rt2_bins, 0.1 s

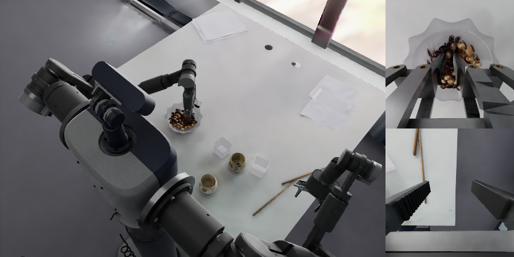R 450 -408 123, -4 1 -100, 1 -100 -1, 75. L 465 227 52, 0 1 -100, -86 -51 0, 17. Camera -158 -403 1240, 41 40 -82, 70 -71 0

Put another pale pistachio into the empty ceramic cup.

0 128 128 128 128 128 128 0 128 128 128 128 128 128 188
